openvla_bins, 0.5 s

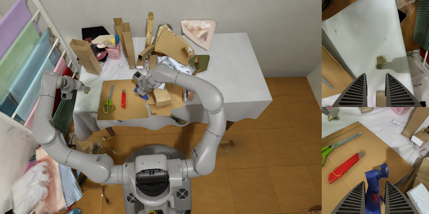R -140 -105 1259, -31 11 94, 66 -69 30, 46. L -524 -137 1317, 15 1 99, -95 -28 15, 45. Camera 1165, -1 -47 -88

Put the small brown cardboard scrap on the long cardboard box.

111 145 149 128 129 129 19 119 133 140 128 129 128 97
